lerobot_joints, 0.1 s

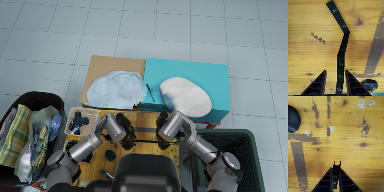R joints -45 -33 40 -105 -53 98 53, 326 -86 115, 0 7 -100, -100 -9 -1, 10. L joints -36 29 -37 -100 50 87 -51, 328 44 78, 1 -26 -96, 100 1 1, 30. Camera 45 -21 1286, 42 2 -91, 6 -100 0
{"right_j1.pos": -44.7, "right_j2.pos": -33.4, "right_j3.pos": 39.8, "right_j4.pos": -104.8, "right_j5.pos": -52.8, "right_j6.pos": 97.9, "right_j7.pos": 53.4, "right_grip.pos": 10, "left_j1.pos": -36.1, "left_j2.pos": 29.3, "left_j3.pos": -36.7, "left_j4.pos": -100.1, "left_j5.pos": 50.4, "left_j6.pos": 87.1, "left_j7.pos": -51.3, "left_grip.pos": 29}

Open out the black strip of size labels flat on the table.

{"right_j1.pos": -44.7, "right_j2.pos": -33.4, "right_j3.pos": 39.8, "right_j4.pos": -104.8, "right_j5.pos": -52.8, "right_j6.pos": 97.9, "right_j7.pos": 53.4, "right_grip.pos": 0, "left_j1.pos": -36.1, "left_j2.pos": 29.3, "left_j3.pos": -36.7, "left_j4.pos": -100.1, "left_j5.pos": 50.4, "left_j6.pos": 87.1, "left_j7.pos": -51.3, "left_grip.pos": 31}
